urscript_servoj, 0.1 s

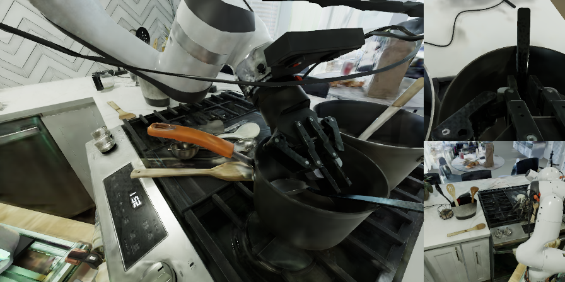R joints -69 29 3 -90 -64 120 -74, 148 -749 128, -60 -55 -57, -67 74 -1, 21. Camera -50 -633 311, 80 22 -55, 24 -97 -3
servoj([-1.2009, 0.4994, 0.0563, -1.5718, -1.1187, 2.0983, -1.2960])
rq_move(195)

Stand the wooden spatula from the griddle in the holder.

servoj([-1.1690, 0.4684, 0.0933, -1.4613, -1.0048, 1.9088, -1.3170])
rq_move(196)
